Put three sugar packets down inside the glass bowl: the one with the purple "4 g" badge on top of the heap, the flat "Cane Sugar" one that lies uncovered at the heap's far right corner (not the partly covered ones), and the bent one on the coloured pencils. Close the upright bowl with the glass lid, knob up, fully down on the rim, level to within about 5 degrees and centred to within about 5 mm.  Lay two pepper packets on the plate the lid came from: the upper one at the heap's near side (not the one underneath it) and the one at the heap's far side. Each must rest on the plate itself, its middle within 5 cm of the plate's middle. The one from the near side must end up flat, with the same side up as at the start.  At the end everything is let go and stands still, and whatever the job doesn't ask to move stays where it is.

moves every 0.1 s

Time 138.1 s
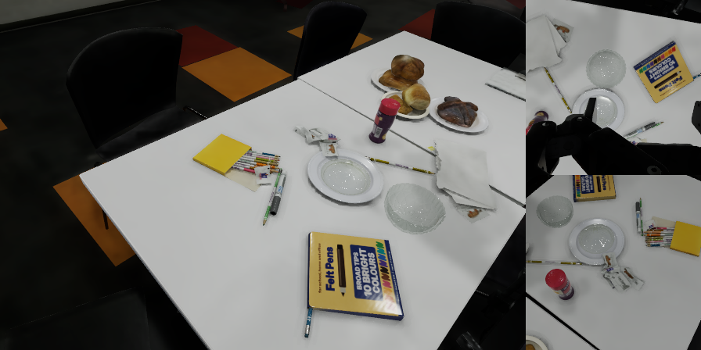C544 R605541362492599491437488424087e665473261

R490510504500502500473
R480520509500504499473
R470529513500507499477
R473525510500506499486
R470526510499507499500
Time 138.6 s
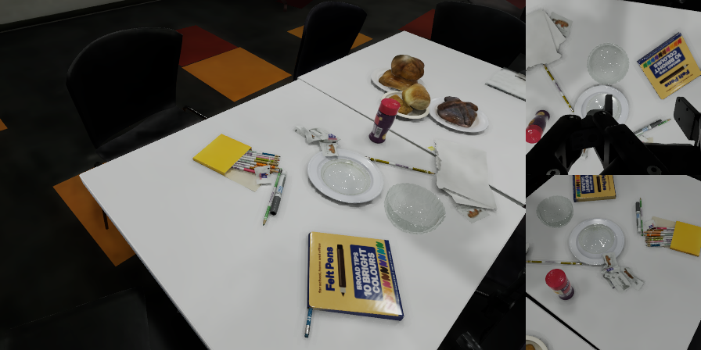C544 R599548365493600493434490426060e661471265

R469526511500508500500
R465529513500509500500
R473522509500507500500
R472524510499507500500
R470525511500507500500
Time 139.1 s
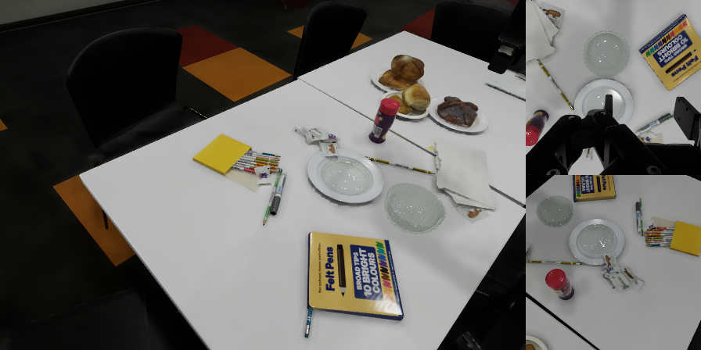C544 R589558369494600494428492431060e655469272

R465528513500508500500
R472522510499507500500
R470523510499507500500
R469524513499508500500
R464526515500509500500
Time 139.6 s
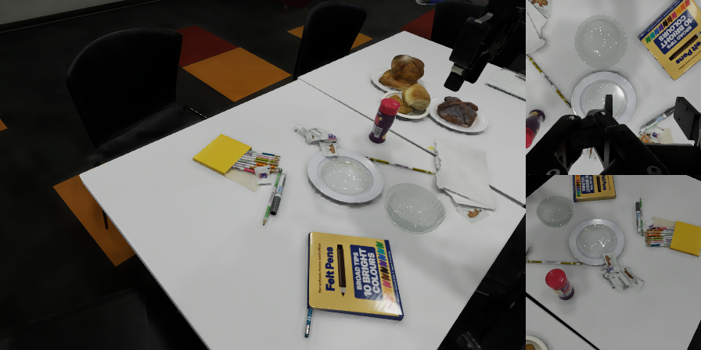C544 R580568372495600495423493436060e648468280

R470520513500507500500
R469522513499507500500
R467523515499508500500
R463526516499509500500
R470520513499507500500
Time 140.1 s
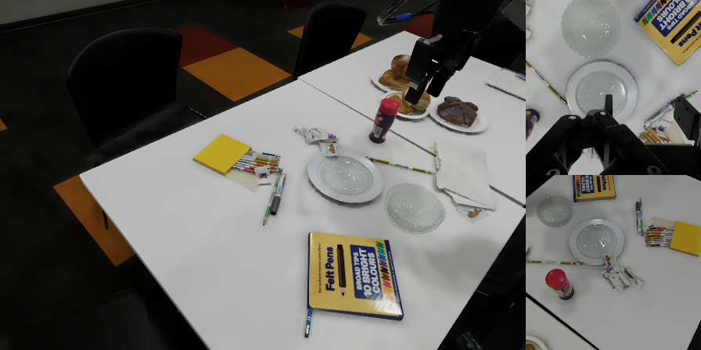C544 R570577376495600496418494442060e640469289

R468523514499507500500
R467524515500508500500
R463527516500509500500
R470521513499507500500
R469523514499507500500
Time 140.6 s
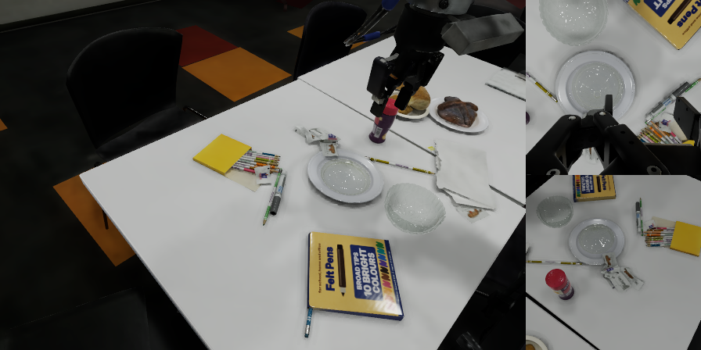C544 R560587380496600497414495449060e631472298

R467525516500508500500
R463528517500509500500
R470522513500507500500
R469524514500507499500
R468525516500507499500
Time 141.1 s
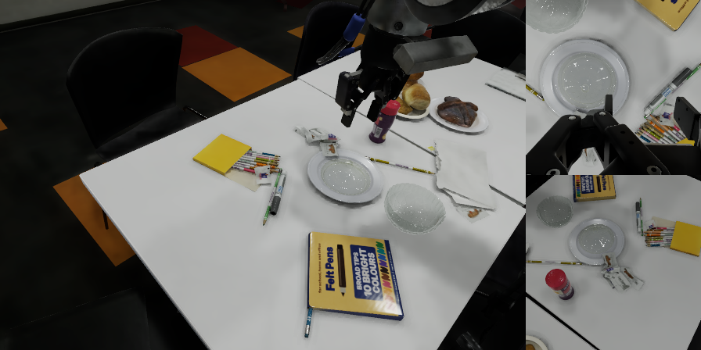C544 R551596384496600497411495455060e624475305

R464528519500508499500
R471523516500507499500
R470525517501507498500
R469526518501507498500
R465529519501508498500
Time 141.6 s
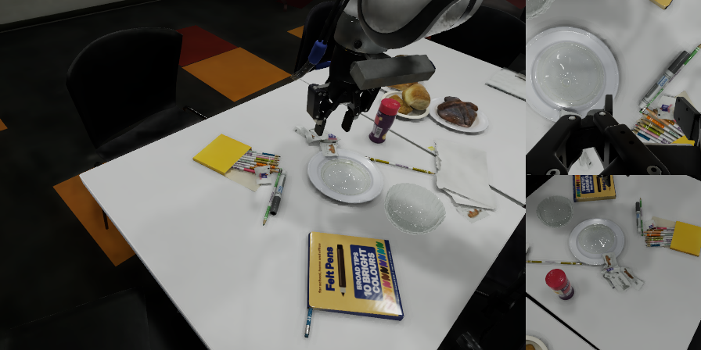C544 R540606388496600497407495463060e614483314

R473523517501506498500
R472525518502506498500
R470527520502507498500
R467529521502508497500
R473523519502506497500
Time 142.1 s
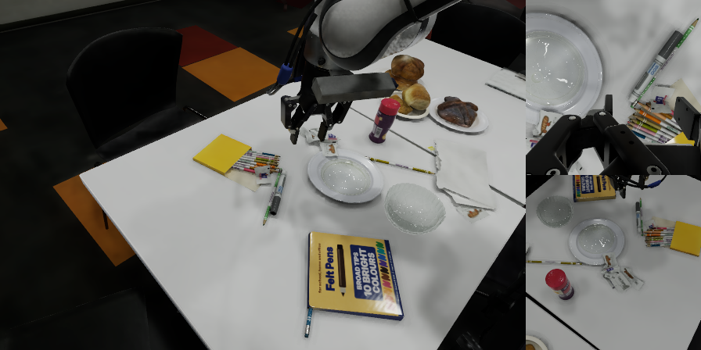C544 R530616391497600497405496470060e606491320

R472526520502506497500
R471527521502507497500
R470528521502507497500
R475523518502506497500
R478522517501506497500
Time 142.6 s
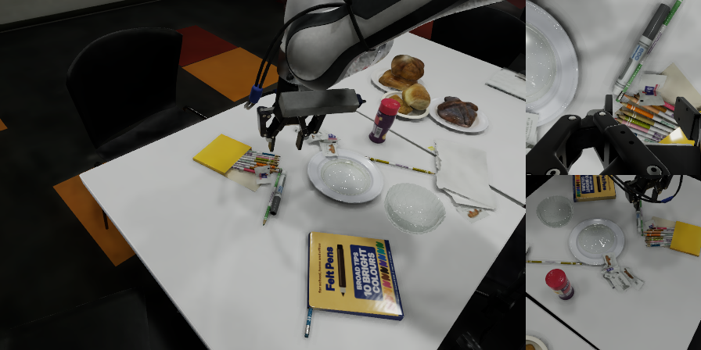C544 R520625396497600499403497477060e598502325

R481518516501505497500
R483515515501505497500
R486512513501504496500
R488510511501504496500
R490508509501503496500
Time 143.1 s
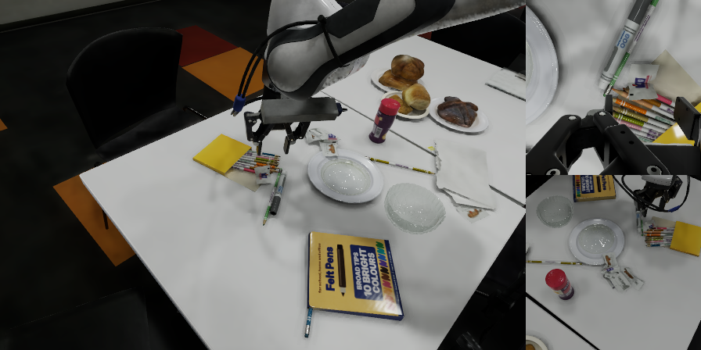C544 R514631399497600499402497481060e593509327

R492507508501503497500
R494506508500503497500
R495506508500503497500
R495505508500503497500
R496504506500502497500
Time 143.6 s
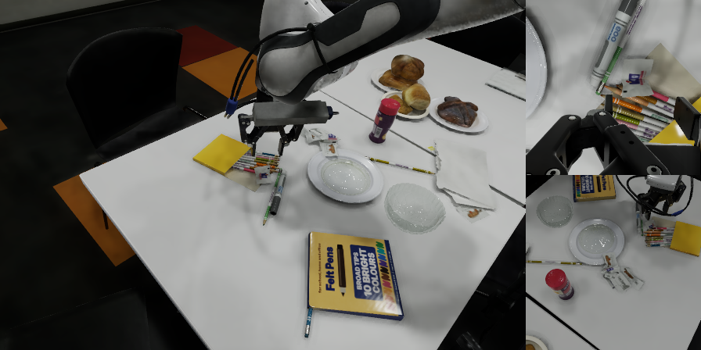C544 R511634400497600500401497483060e591513329

R498502505500502497500
R499500503500501497500
R500499503501501497500
R501498502501501497500
R501498502500501497500
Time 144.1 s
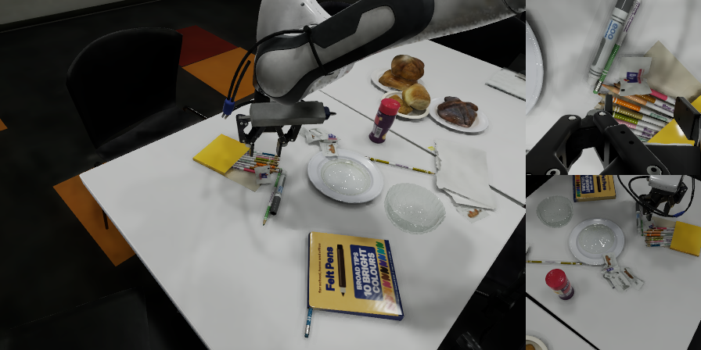C544 R510634401498600500401498484060e590515329

R501499502
R501500503
R501501502
hold
hold
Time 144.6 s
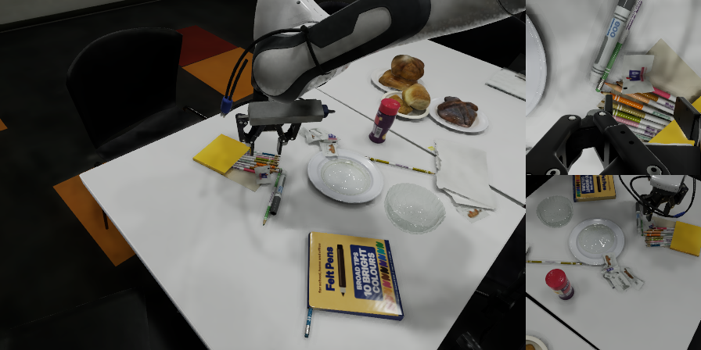C544 R511634402500600500401500484060e590516329

hold
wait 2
R500510500500498500493
R500519500500496500493
R499526501500494500500
R497522502501494501500
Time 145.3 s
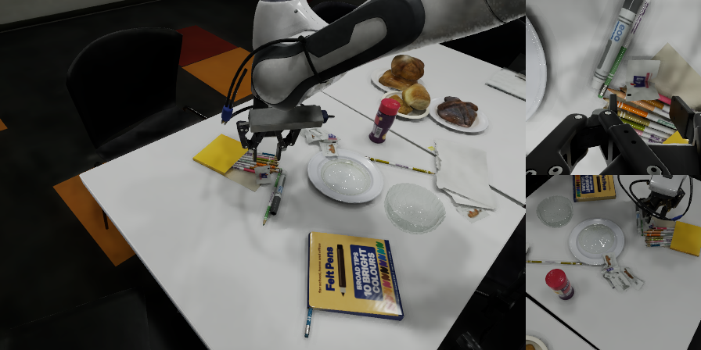C544 R512638401502600499402502483053e589518329

R495520503501494502500
R494516504501494502500
R494514504501494503500
R494513504501494503500
R494512503501494503500
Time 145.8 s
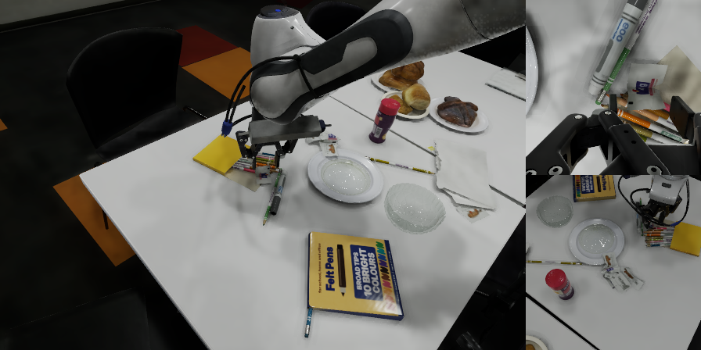C544 R512644401503600500402503479053e588522330

R495512503500494503500
R494511503500494503500
R494511503500495503500
R494508503500495503500
R494505503500496503500
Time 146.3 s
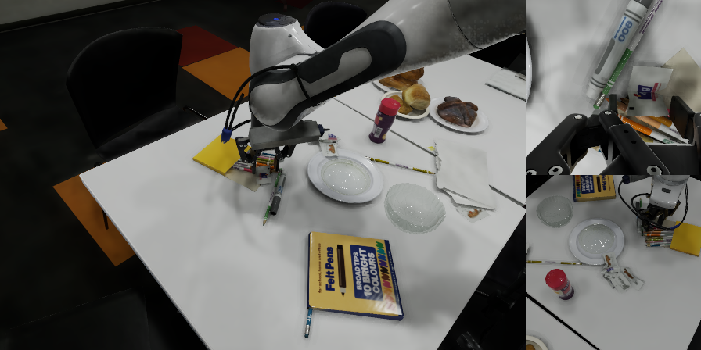C544 R512648401503600499403503477053e587524331

R495503503501496503500
R495501502501497503500
R495501502500497503500
R496501501500497503500
R496501501500498503500
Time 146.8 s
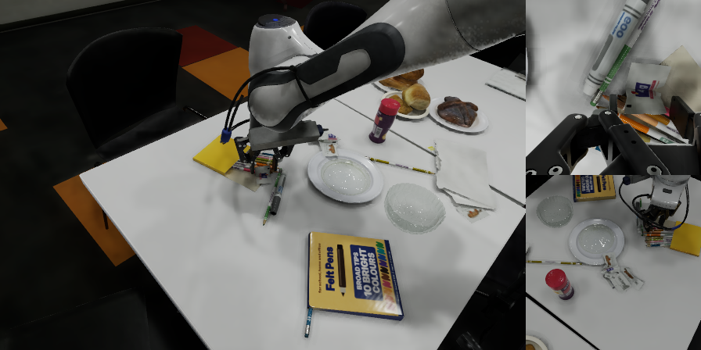C544 R510648402502600500403502475053e587525331

R498501501
hold
hold
hold
R501500498
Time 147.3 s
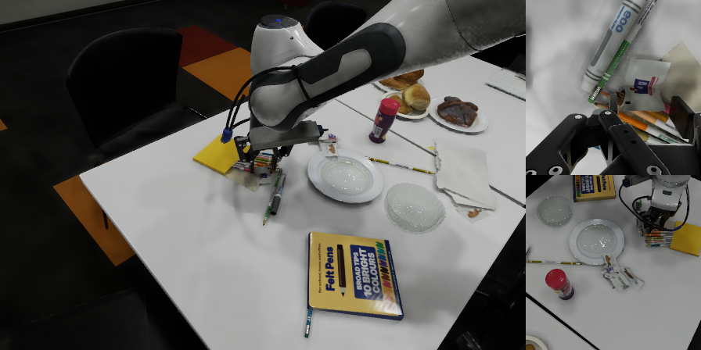C544 R510648402500600500404500474053e588525332

R500500497
R501500497
R501499498
hold
R501498499
R500498499
R500498499500500500460
R500498499500500500460
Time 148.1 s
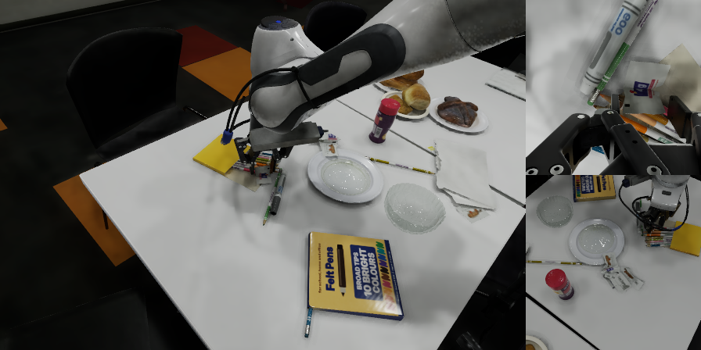C544 R510649402500600500404500474045e588525332

R500498499500500500460
R501498499500500500460
R501498499500500500461
R501499499500500500461
R500499499500500500461
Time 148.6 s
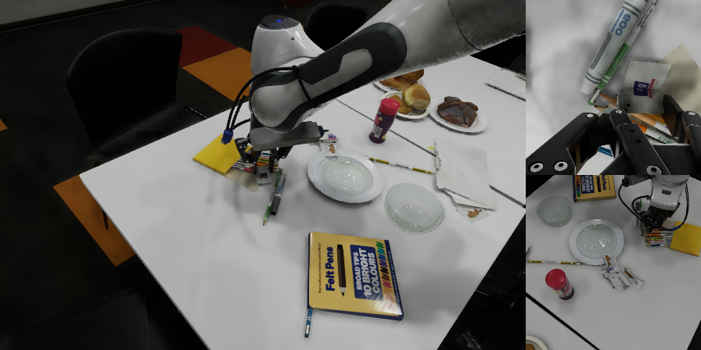C544 R510648402500600500404500474038e588525332

hold
hold
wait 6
R500488501
R500476501
R507459498500495500490
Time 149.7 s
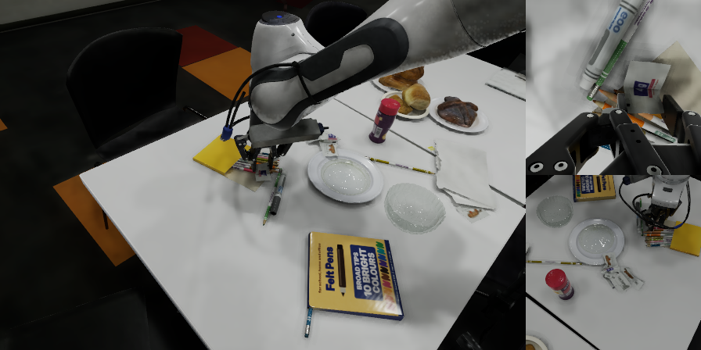C544 R509645403499600501404499473038e588522331

R516447493499491499490
R531453486498489498490
R543463480498488498490
R552475477498488498490
R542486480498491498490
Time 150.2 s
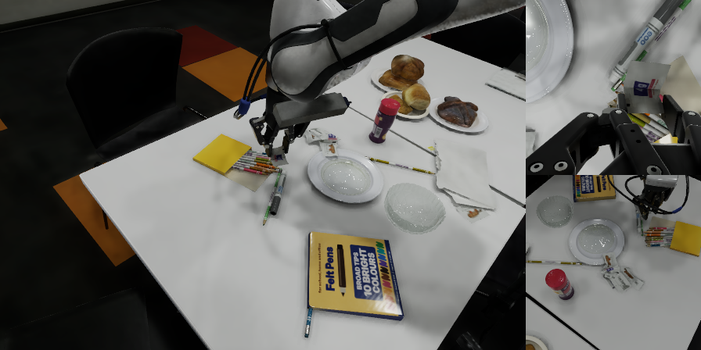C544 R519631400500600501408500461038e594508327

R541492480499491499490
R541495479500490500490
R544497478500489500490
R536496482500491500490
R536494482500491500490
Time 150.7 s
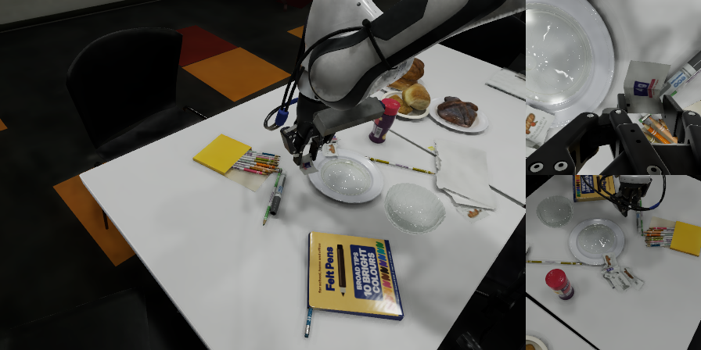C544 R534631394500600499412500452038e601498324

R537493482501490500490
R542493480501488500490
R534493484501490500490
R535492484501490500490
R537492484501489500490
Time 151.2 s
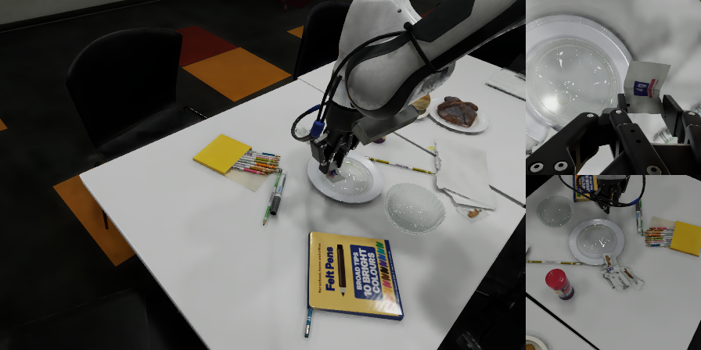C544 R547630388500600499418499443038e608490321

R541493483501488500490
R532493487502490500490
R533492486502489500490
R535492485502488500490
R540492483502487500490
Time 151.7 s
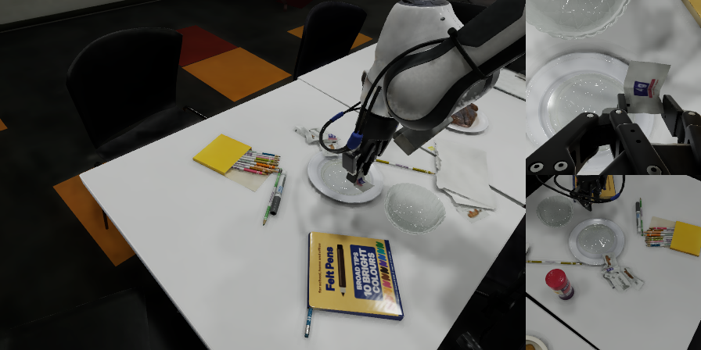C544 R561630382500600498425499434038e615484318

R532492488502490500490
R533492487502490500490
R534491487502489500490
R536492486502488500490
R530492489502489500490
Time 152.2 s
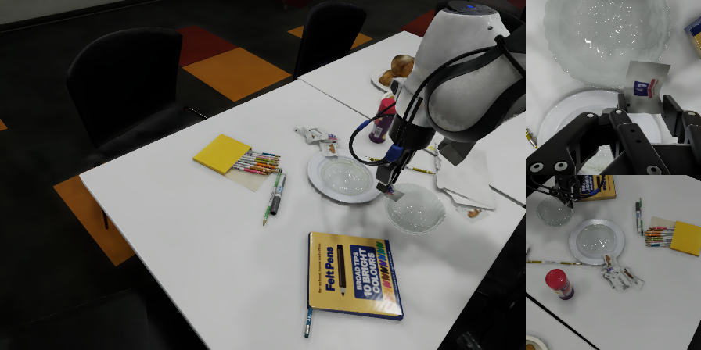C544 R576629377500600498432499427038e622479313

R526492491502490500490
R521492493502491500490
R518492494502492500490
R516492496502492500490
R513493498502493500490
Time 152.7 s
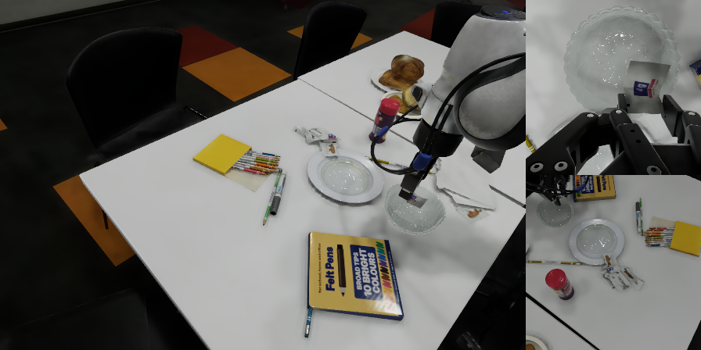C544 R585629372500600498438499422038e627476310

R509493500502494500490
R507494501502495500490
R506494502502495500490
R506494502502495500490
R506494502502495500490
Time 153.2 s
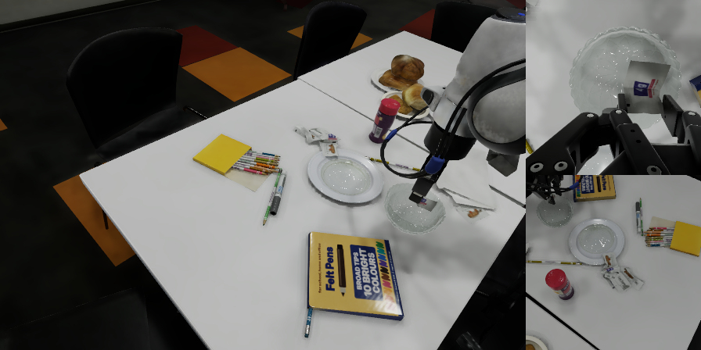C544 R589628370500600498441499419038e629475308

R503494504502496500490
R500494505502497500490
R498494506502497500490
R497494507502497500490
R497495507502497500490
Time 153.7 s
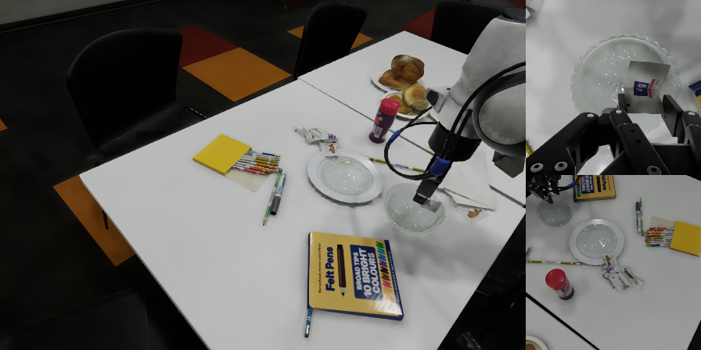C544 R590628370500600498442499419038e629475307

R497495507
R497496507
R498497505
R498498504
R498500503
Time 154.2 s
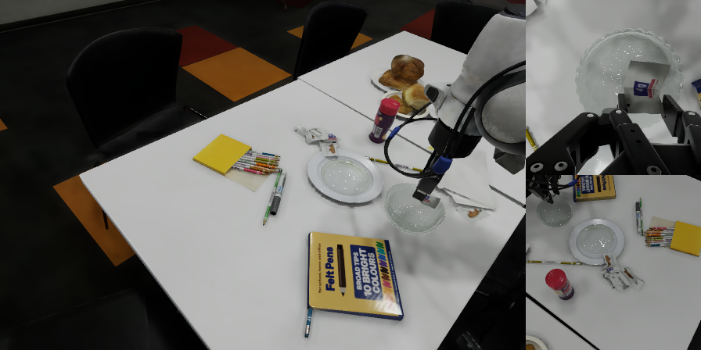C544 R590627371500600500444500417038e630474307

R499500502
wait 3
R500502499
R500502499
R500502499
R500502499
R500502499
hold
hold
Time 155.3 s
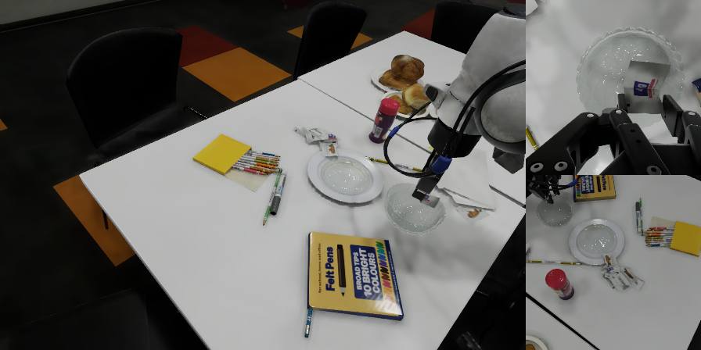C544 R590627371500600500444500417038e630475307

hold
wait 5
R500513503
R500524505
R499532508
R499527509
